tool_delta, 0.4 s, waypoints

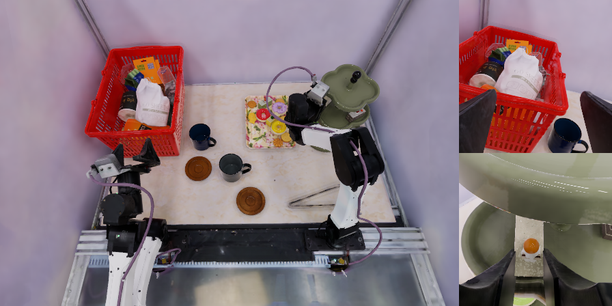R 328 781 650, 75 9 66, 66 -3 -75, 25. L -298 608 375, -15 -31 94, 97 -25 8, 86. Camera 954, -3 87 49, 100 4 0

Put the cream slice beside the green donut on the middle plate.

R500498501500501502497 L500500500
